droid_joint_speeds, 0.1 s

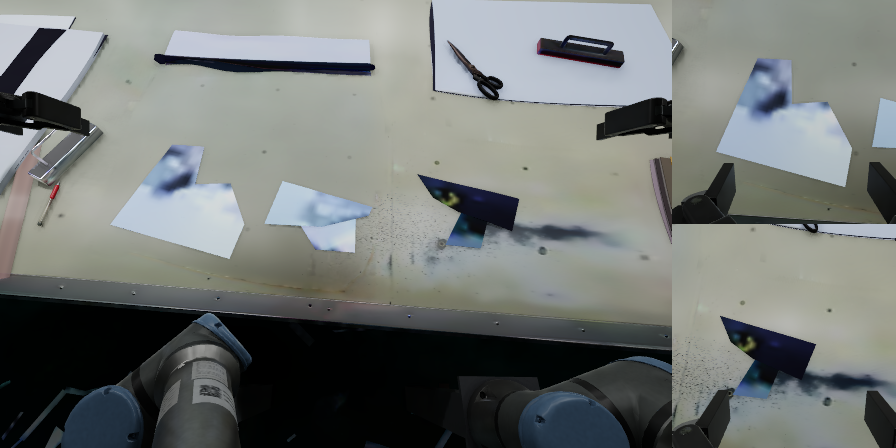R joints -72 -54 -113 -76 81 14, 376 -392 409, 47 -2 -88, 1 -100 3, 88. L joints -47 -56 -111 -82 72 39, 382 396 402, 45 0 -89, 0 -100 0, 88. Camera 72 0 757, 43 1 -90, 1 -100 -1

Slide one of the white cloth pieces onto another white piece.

[0.00, 0.00, 0.00, 0.00, 0.00, 0.00, 0.00, -0.74, -0.84, -0.06, 0.57, 0.27, -0.48, 0.00]
